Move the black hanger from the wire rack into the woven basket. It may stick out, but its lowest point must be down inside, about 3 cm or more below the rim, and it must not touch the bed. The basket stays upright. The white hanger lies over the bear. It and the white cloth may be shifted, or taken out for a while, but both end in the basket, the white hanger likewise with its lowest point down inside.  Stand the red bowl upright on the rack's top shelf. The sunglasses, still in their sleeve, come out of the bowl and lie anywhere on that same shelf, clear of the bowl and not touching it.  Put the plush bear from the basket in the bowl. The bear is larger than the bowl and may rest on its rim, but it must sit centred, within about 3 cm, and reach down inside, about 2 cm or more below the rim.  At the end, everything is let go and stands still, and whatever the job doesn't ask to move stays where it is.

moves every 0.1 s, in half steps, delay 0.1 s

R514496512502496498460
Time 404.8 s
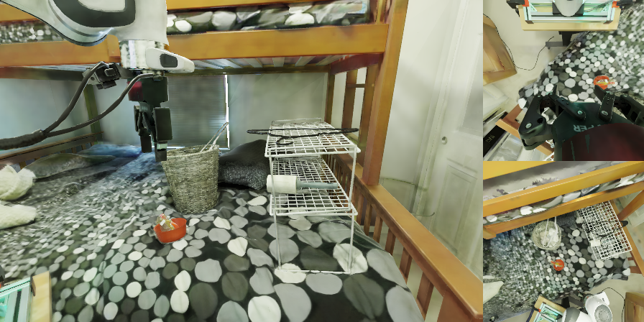C518 R453541370496600495439501579089e363456299

R528492524504494496460
R557482551508486492460
R583474575510478488460
R609466600512472486464
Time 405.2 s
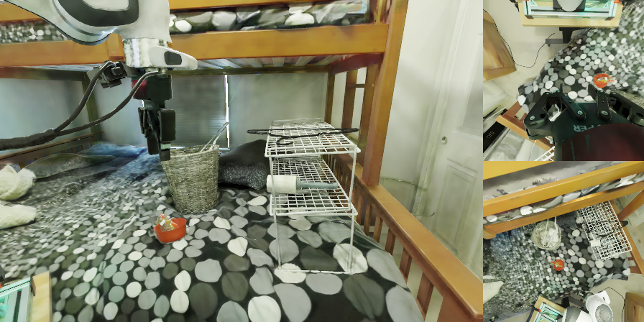C518 R458539374500600498436501577055e366455301

R626464614512468486474
R636462622514464484484
R642462626514464484494
R644462628514464484500
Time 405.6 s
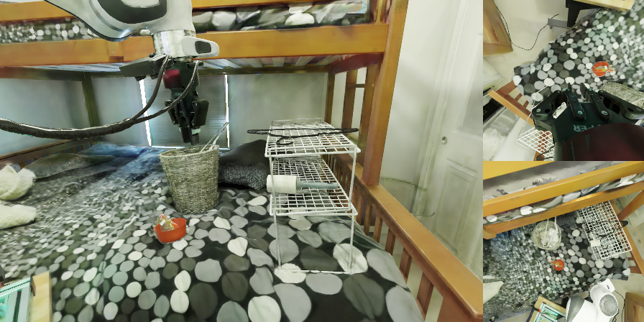C518 R476533390509599506425503566028e377453310

R644462628516464484500
R644462630516464486500
R644464630516464486500
R646472630514468486500
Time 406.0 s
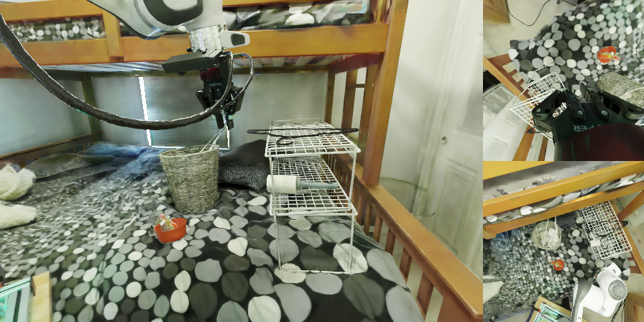C518 R495528407515598515415505553028e391454321

R646482632512472486500
R638502622508478490500
R630516614506484494500
R615524596504490496500
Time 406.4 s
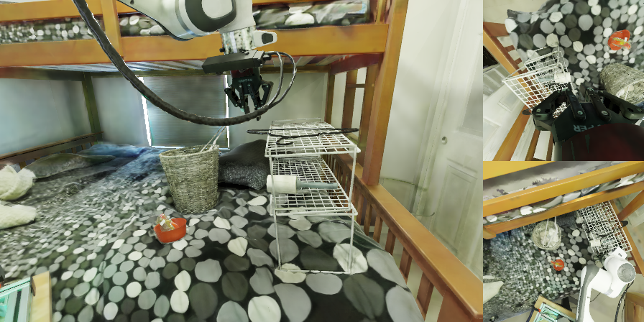C518 R513527423518596522410507543028e406459333

R601526581504494498500
R577518561
R557510545
R536500527
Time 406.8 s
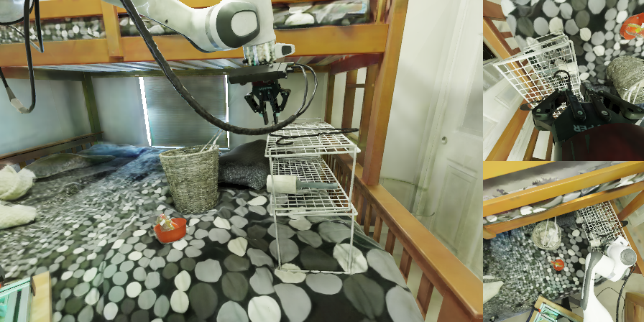C518 R525532433519595523410508543028e416466342

R520494514
R510490506
R504490500
R502492498
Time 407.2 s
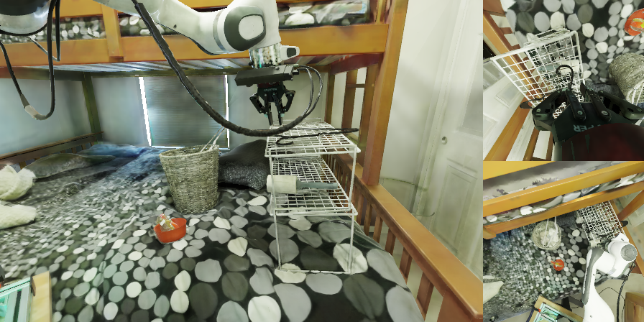C518 R527531435519595523410508542028e419468345

R502496498
hold
hold
hold
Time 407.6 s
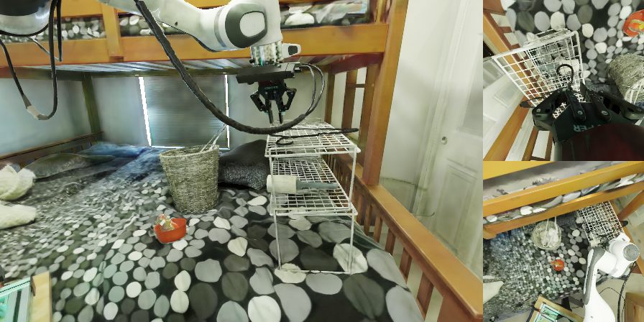C518 R528530434518595524409507541028e420469345

hold
hold
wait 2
R504522506490502504500
R508544512482502508500
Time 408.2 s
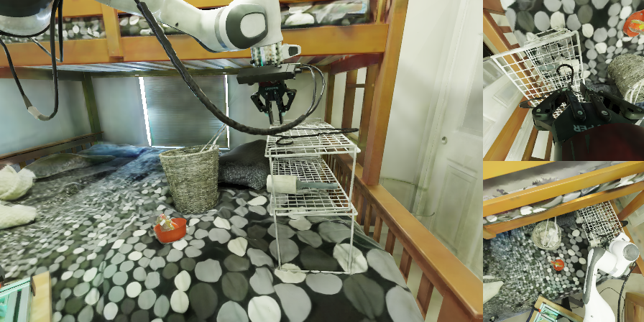C518 R528531434517596523409507541028e421470346

R514564518476504510500
R524576524474506508500
R526574524478508502500
R526564520484508498500
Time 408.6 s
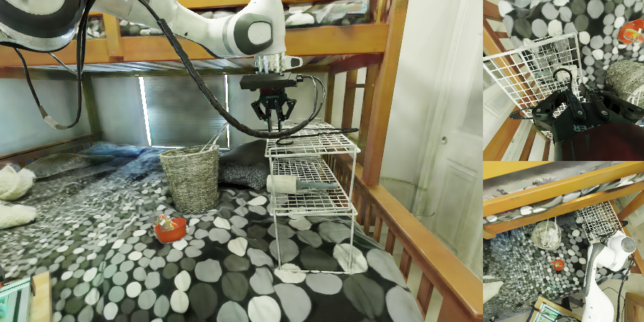C518 R528541436510598514408504539028e426476351

R520546514490508496500
R516528506492506496500
R512510500494506494500
R510508498494506494500
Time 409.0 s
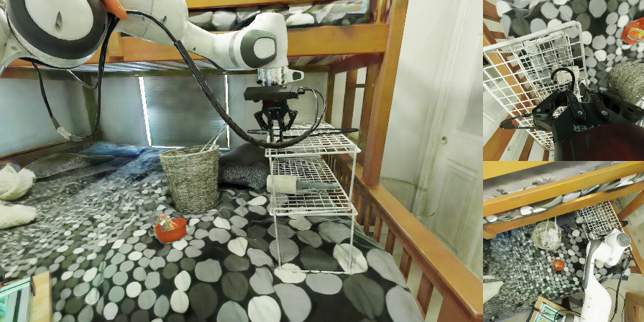C518 R529547439510599512408504540028e429480354

R508508496494506496500
R508508496494506496500
R508508496494506496500
R506506494494506496500
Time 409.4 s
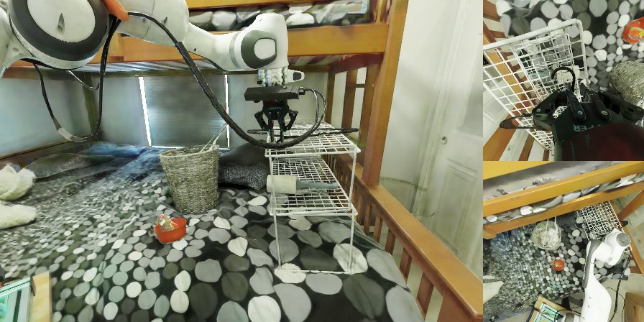C518 R530547439510599512408505540028e429481355

R506506494494506496472
R504506494496504496472
R502506494498504498476
R500506496498502500486
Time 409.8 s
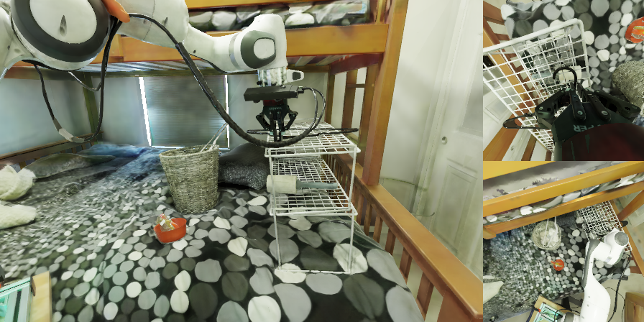C518 R530547439512599510409507542007e429481355

R498506498500500500494
R498506498500500500494
R498506498500500500494
R498506498
R498504498
R498504498
R498504498
R498504498
R500494498500496500494
R502484498498492500494
R506484500498478500494
R510486502496462500494
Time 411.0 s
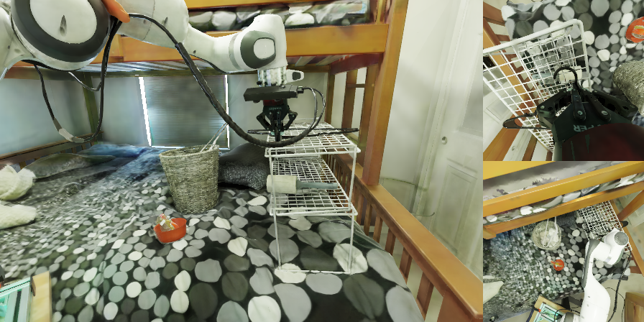C518 R531547438513599509409508541007e429482355

R514486506496450502494
R518486508498446502494
R520486510500450502494
R520488510500454502494
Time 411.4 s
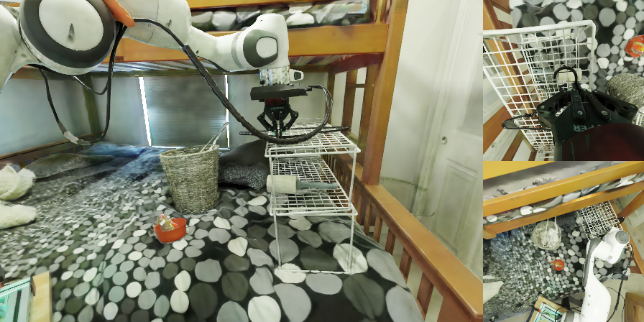C518 R532547438511599508402509520007e431484356

R516488512502462502494
R514488512502468502494
R510488512504478502494
R508488512504484502494
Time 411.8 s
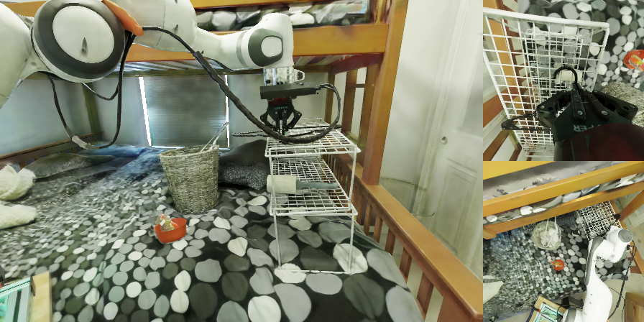C518 R533547438509599508401508506007e434487357

R508488512504488500494
R508488510506490500494
R508488510506492500494
R506490508506494500494
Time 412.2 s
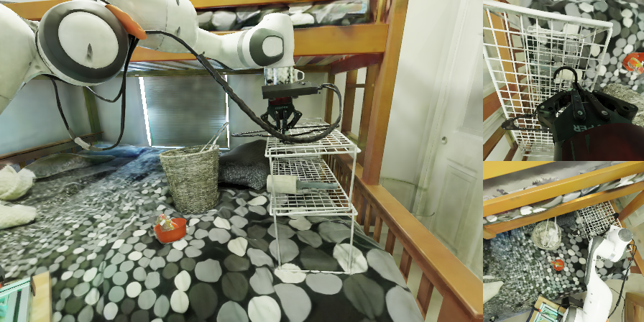C518 R533547439509599508400508503007e435488357

R504490504
R500490504
R498492504
R496494504
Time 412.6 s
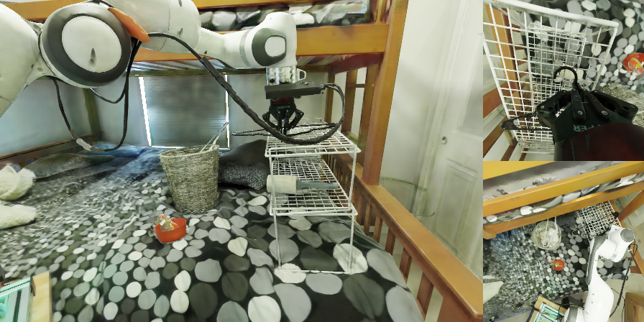C518 R534546439509599510400508501007e435489356

R496496502
hold
hold
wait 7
R498498500500500502522
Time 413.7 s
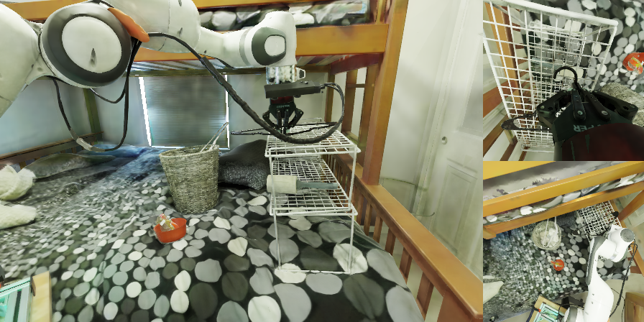C518 R534546440508599511400508501007e435489356

R498498498500500502522
R498500498498500500520
R500500496498500500510
R496476488508500500500
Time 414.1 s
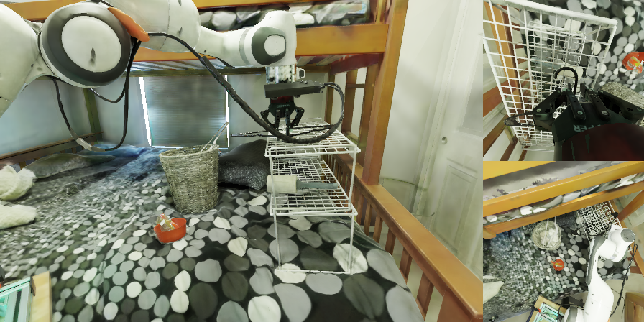C518 R534545440508599511400508501029e435488356

R490452478518498500500
R457440463522514498534
R453452459518516498534
R411456449516530500530
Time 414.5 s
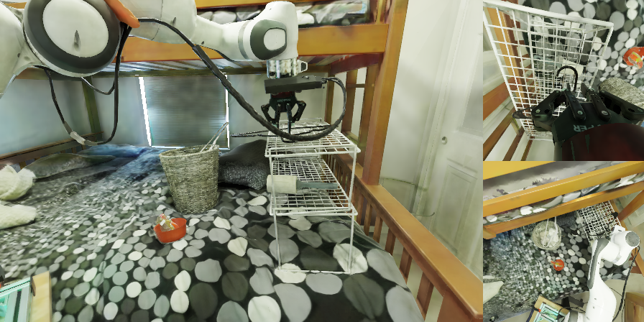C518 R534538438510598520401509506042e430481351

R373478448508548500521
R343496446500564500511
R321514447494574498500
R317532445490578498500
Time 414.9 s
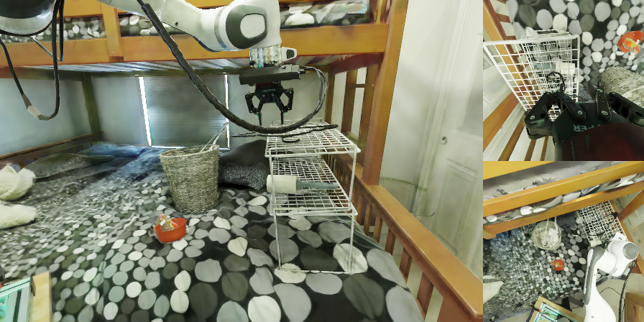C518 R518533433514597520406507533063e416466342

R325542455492580494500
R339546464494580492500
R352552478498580490500
R362558494500578488500
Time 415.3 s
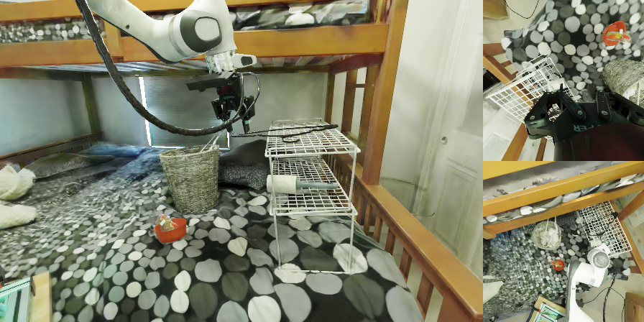C518 R492539428520598508427509568063e401458335

R370566510502578486500
R376572522504578486500
R381578534506578484500
R387580542506578484500
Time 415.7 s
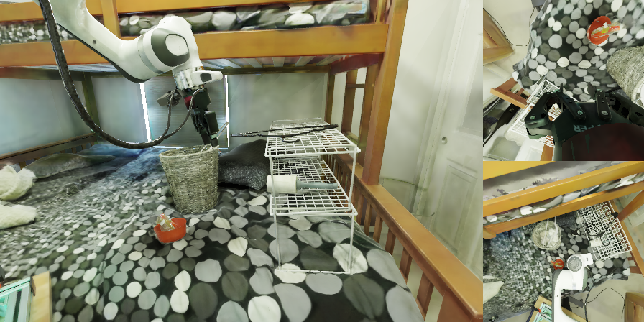C518 R472551430524597498460511591063e395456333

R391582548508578482500
R395586552508578484500
R395590556506578484500
R397592556506578486500
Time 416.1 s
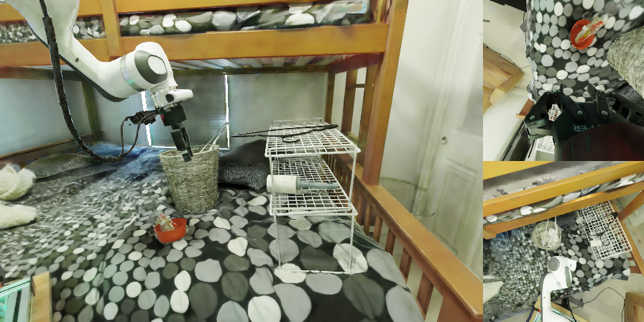C518 R453564435527596492500509600063e393457337

R397594558504578486500
R397594562504578486500
R401602567504578484500
R403610569504578484500
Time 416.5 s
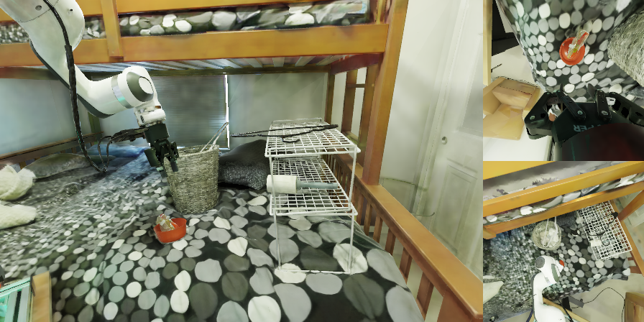C518 R435578440526595484539505592063e394461347

R425624561504566486500
R447632551502552488500
R483624540502532490500
R507612534502518492500
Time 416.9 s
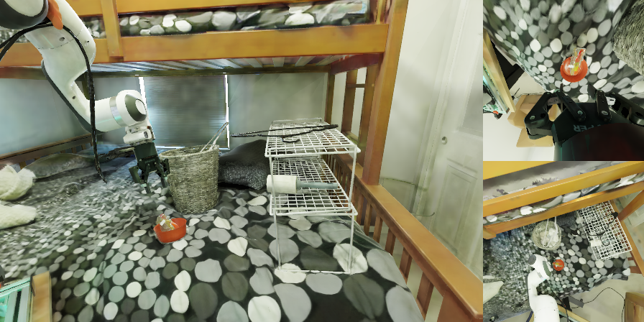C518 R423596443523594476565503576063e396467359

R520586530504508494500
R522562530504502494500
R514536532504500494500
R508516532504498494500
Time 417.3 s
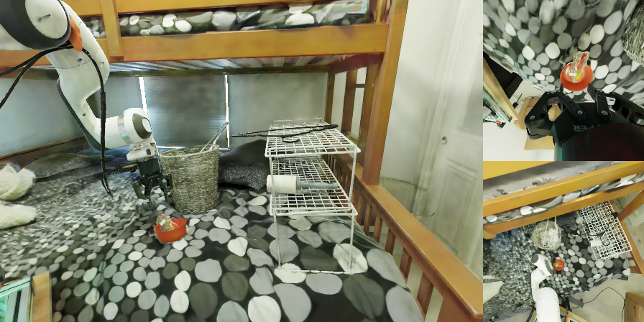C518 R425608443523594475568503573063e398472365

R504506532504498494500
R504504532504498494500
R504504530504498494500
R504504528504498494500
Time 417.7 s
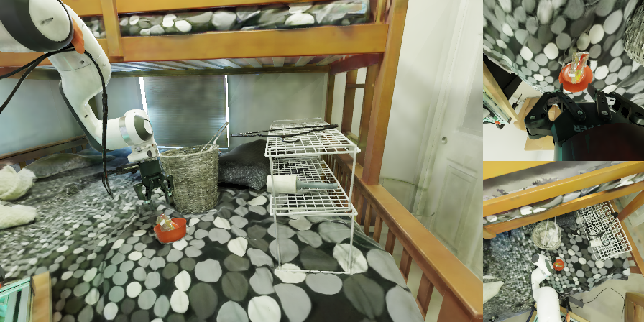C518 R426608444523594475568502573063e398473366

R502506524
R500508518
R500506510
R500504504
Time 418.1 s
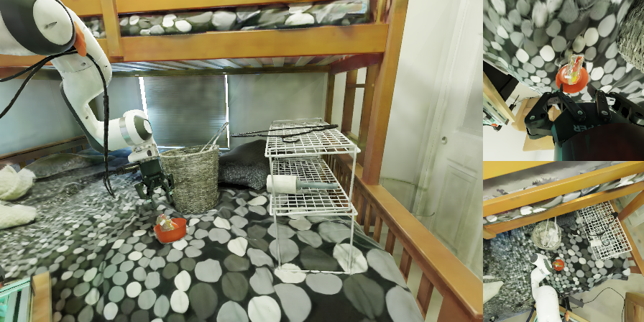C518 R426609447526594477567500574063e398474367

hold
hold
R500496498
R500496498
R500496498
R500498496
R500498496
R500498496
R500498496
R500498496
R500498496
R500498496
R500498496
R500498496
R498498498
R498498498
R498498498
R498498498
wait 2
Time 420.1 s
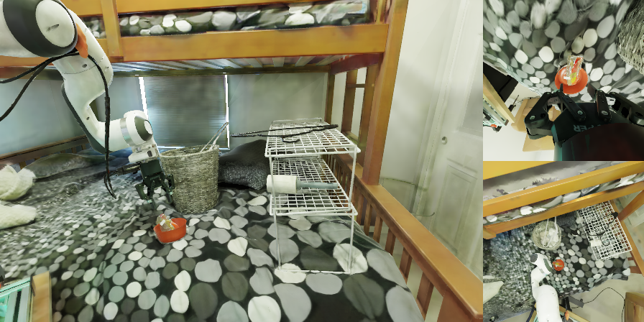C518 R426609447525594477567500574063e399475367

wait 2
R506520496
R512540492500496500500
R518562488
R524582486
R526586488
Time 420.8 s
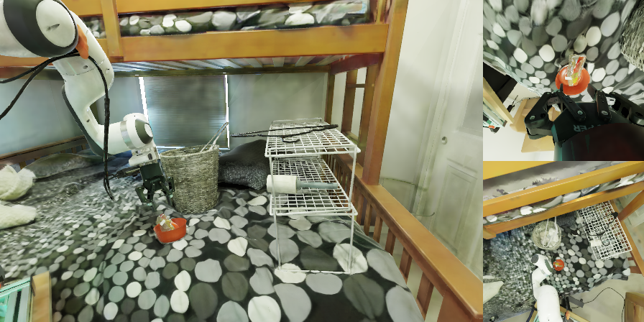C518 R427613444525594477566500575063e400476368

R526586492
R522574496
R520564500
R516550502
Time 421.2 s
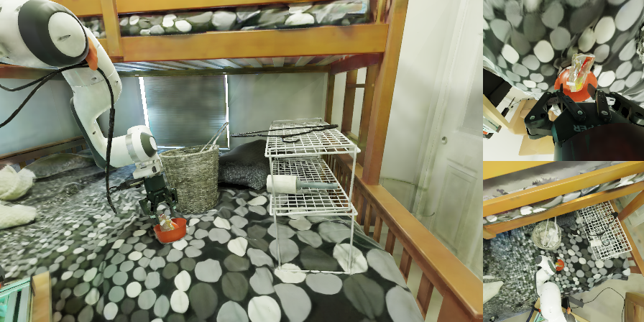C518 R429623442525594477566501575063e402479371

R516540504
R514528508
R512520510
R510516510
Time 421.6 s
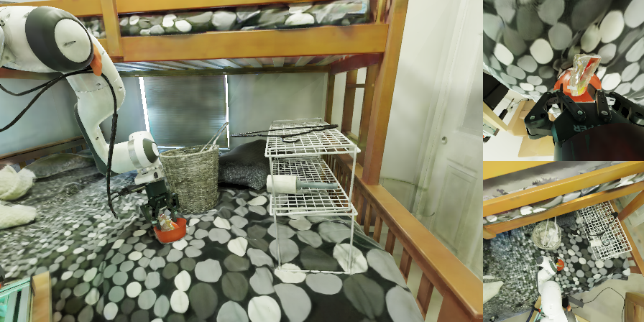C518 R430627441525594477566501575063e403481372

R510514510
R510514510
R510514510
R506510510500500498460
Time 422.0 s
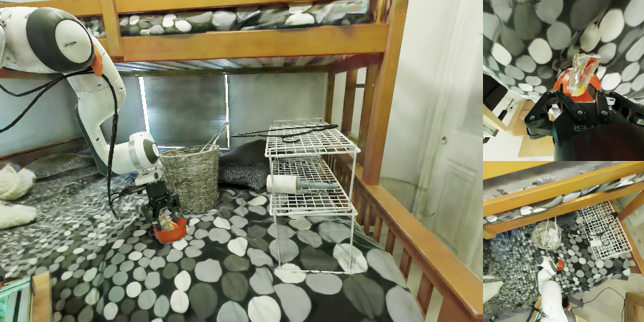C518 R431628441525594477566500575063e403482373

R504506508500500498460
R500502506500498500460
R498498504500498500460
R496498500498500500462
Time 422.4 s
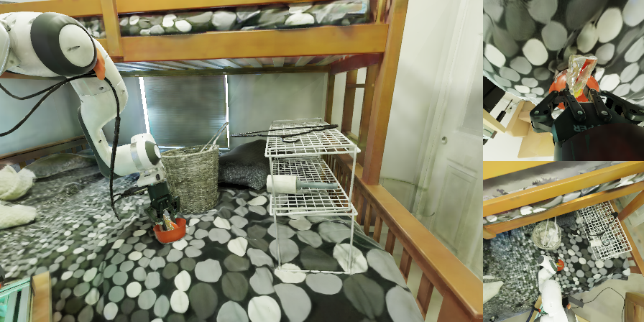C518 R432629443526594478566500575034e403483374

R496498498498500500466
R498498496498500500466
R498498496498500500466
R498498496
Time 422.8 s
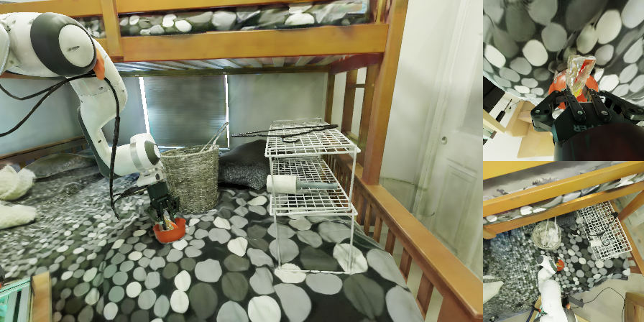C518 R431629443526594478566500575034e403483374

R498498496
R498498496
R500498496
R500498496
hold
R500474498
R500450498
